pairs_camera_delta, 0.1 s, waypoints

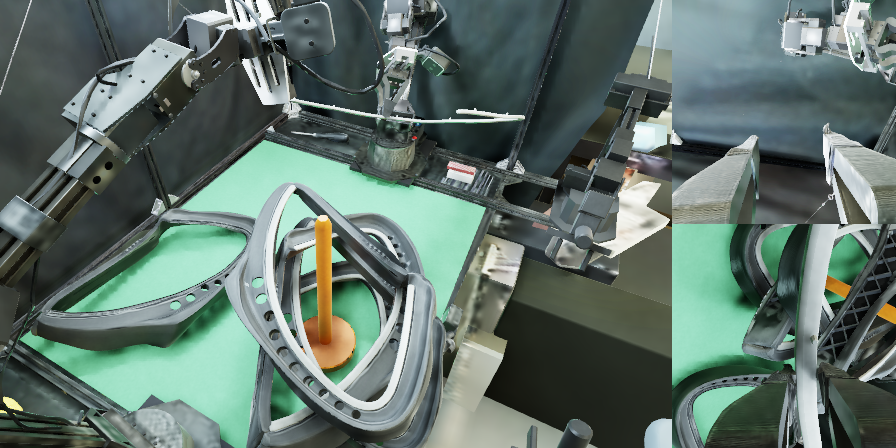R 97 -220 836, -7 100 2, 15 3 -99, 11. L -42 -266 550, 52 -51 68, 23 85 47, 33. Camera 723, 1 -73 -68

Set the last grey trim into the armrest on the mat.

R: position x=-30 y=-17 z=-50 rotation rx=-10.7 ry=+6.3 rz=+3.7 grip=-11 | L: position x=+5 y=-14 z=+13 rotation rx=+1.8 ry=+0.2 rz=-1.1 grip=-1
